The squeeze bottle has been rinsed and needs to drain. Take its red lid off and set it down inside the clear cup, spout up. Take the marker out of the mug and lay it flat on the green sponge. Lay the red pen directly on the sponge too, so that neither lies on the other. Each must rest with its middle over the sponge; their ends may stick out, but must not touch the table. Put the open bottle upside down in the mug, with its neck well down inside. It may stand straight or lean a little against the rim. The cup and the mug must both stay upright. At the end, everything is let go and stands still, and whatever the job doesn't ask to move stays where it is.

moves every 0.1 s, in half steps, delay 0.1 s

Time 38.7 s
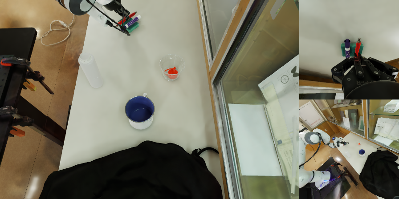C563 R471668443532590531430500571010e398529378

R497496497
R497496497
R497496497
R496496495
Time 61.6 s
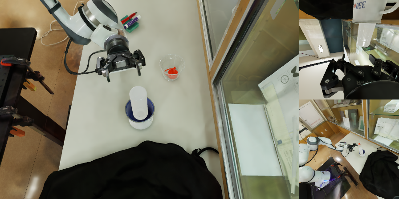C563 R475625334524473407597500524088e379555407

R355476527e399440553
R380478514
R410480503
R441484491
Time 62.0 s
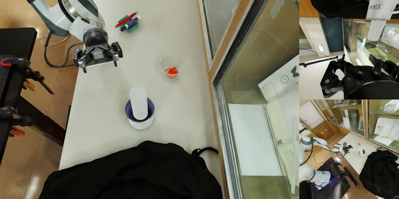C563 R460624339525472407597501525088e370549413

R463488483504506499500e473484509
R476492483506506498500e482490507
R480494485506506498500
R484494487506504498500
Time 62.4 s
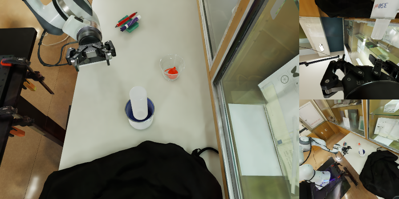C563 R456623339524472407597502525088e366547414

R486492488504504499500
R491492492
R493494495
hold
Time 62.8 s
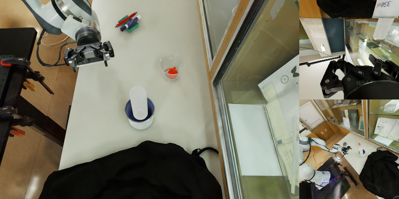C563 R454622338522474406597500523088e365546415

hold
hold
hold
hold
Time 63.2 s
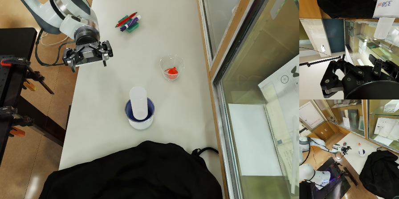C563 R454622338523474406597500523088e364546415

hold
hold
hold
hold
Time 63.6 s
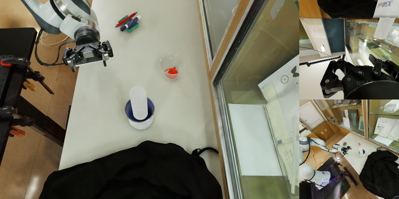C563 R454622338522474406597501523088e364546415

hold
hold
hold
hold
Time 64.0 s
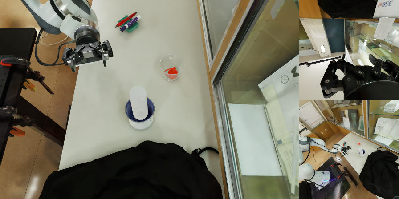C563 R454622338522474406597501523088e364546415

hold
hold
hold
hold
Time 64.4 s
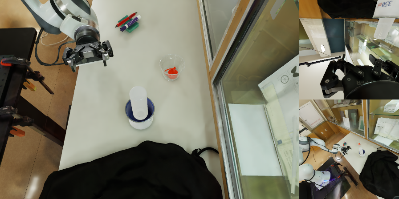C563 R454622338523474406597501523088e364546415

hold
hold
hold
hold
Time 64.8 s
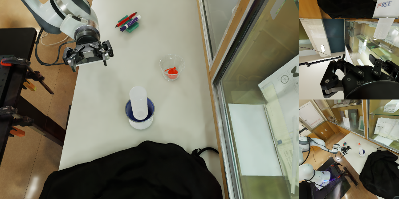C563 R454622338523474406597501523088e364546415

done
